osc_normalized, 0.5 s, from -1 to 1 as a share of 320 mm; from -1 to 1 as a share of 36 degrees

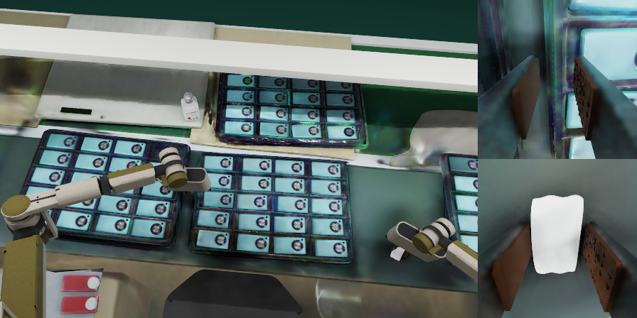R 373 -536 12, 0 0 -100, -46 -89 0, 39. L 490 167 72, 1 -12 -99, 1 -99 12, 24. Camera 70 -13 1261, 43 3 -90, 9 -100 1

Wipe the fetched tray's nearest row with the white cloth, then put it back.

[-0.002, 0.000, 0.000, 0.000, 0.000, 0.000, 0.52, 0.000, 0.000, 0.000, 0.000, 0.000, 0.000, 0.46]
